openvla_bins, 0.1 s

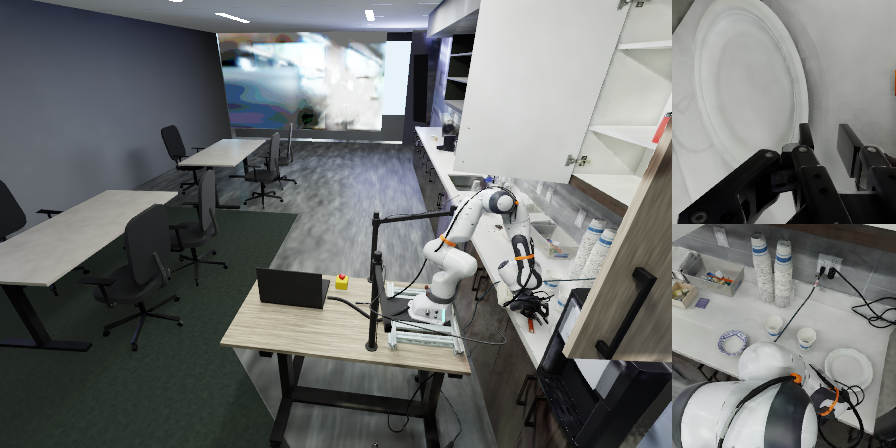R 1025 484 1549, 57 82 -3, -60 44 67, 25. Camera 1191, 0 -89 -46

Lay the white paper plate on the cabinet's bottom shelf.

128 129 128 128 128 128 74
